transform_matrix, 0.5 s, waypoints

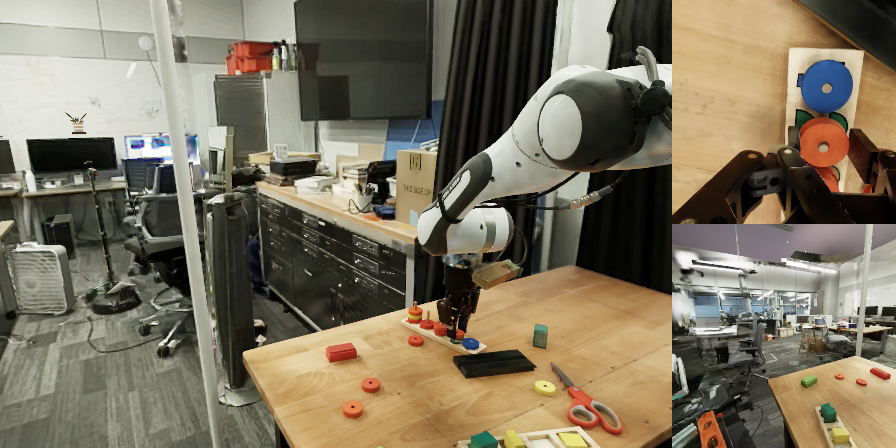R 590 -376 36, -1 1 -100, 4 100 1, 36. Camera 127 430 515, 72 -66 -24, -68 -73 -1
matrix: -0.999 0.040 -0.014 0.590 0.040 0.999 0.007 -0.376 0.014 0.006 -1.000 0.036; gripper: 0.036

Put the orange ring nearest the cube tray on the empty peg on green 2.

matrix: -0.999 0.042 -0.003 0.595 0.042 0.999 -0.002 -0.380 0.003 -0.002 -1.000 0.027; gripper: 0.000
